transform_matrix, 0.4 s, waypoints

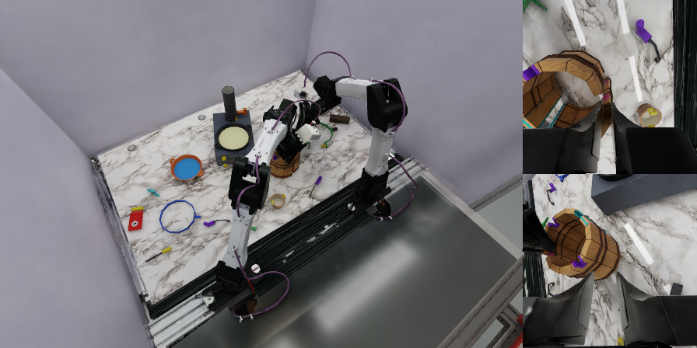R 358 -211 118, 17 90 -40, 85 -34 -40, 34. L 253 -99 115, -18 -45 -87, -97 22 9, 11. Camera -183 311 940, 45 -29 -85, -54 -84 0
right matrix: 0.498 0.849 0.173 0.358 0.271 -0.342 0.900 -0.211 0.824 -0.401 -0.401 0.118; gripper: 0.034
left matrix: -0.155 -0.971 -0.184 0.253 -0.862 0.224 -0.455 -0.099 0.483 0.088 -0.871 0.115; gripper: 0.011

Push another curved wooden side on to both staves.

right matrix: 0.493 0.853 0.173 0.358 0.269 -0.338 0.902 -0.210 0.828 -0.398 -0.396 0.119
left matrix: -0.159 -0.971 -0.179 0.257 -0.851 0.227 -0.474 -0.104 0.501 0.077 -0.862 0.113; gripper: 0.000
